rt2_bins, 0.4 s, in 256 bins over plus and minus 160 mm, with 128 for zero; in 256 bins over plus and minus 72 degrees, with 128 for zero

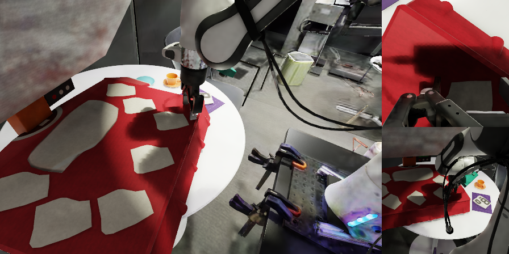R 537 -3 133, 0 0 -100, -73 69 0, 73. Camera 327 446 526, 29 -67 -69, -87 -48 10

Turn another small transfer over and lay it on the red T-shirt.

0 157 72 128 134 130 72 107
